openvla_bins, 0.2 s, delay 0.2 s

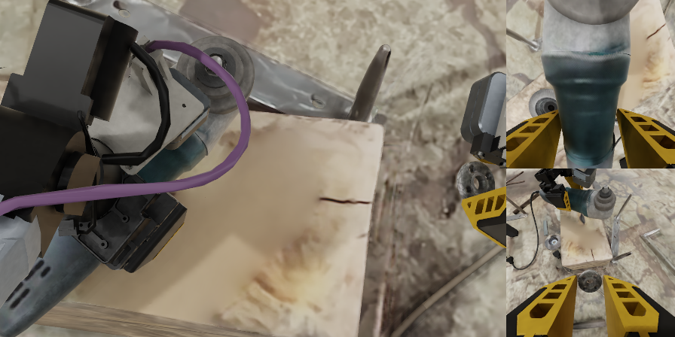R 158 8 830, -69 2 72, 28 -91 30, 29. L -103 14 906, 15 8 99, 74 65 -16, 66. Camera 1091, -1 -29 -96

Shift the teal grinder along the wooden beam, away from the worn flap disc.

128 128 128 128 128 128 0 134 129 128 127 134 145 69
